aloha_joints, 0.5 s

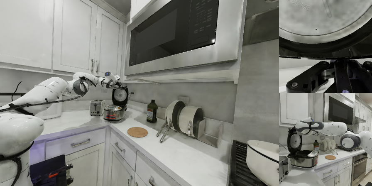R joints 41 46 -14 -48 26 160 -19, 796 514 411, 75 55 -36, -59 81 -1, 0. Camera 136 -618 381, 69 72 -3, 72 -69 7
[0.709, 0.800, -0.251, -0.834, 0.452, 2.801, -0.336, 0.01]

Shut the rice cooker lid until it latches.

[0.785, 0.555, -0.340, -1.111, 0.359, 2.505, -0.272, 0.00]
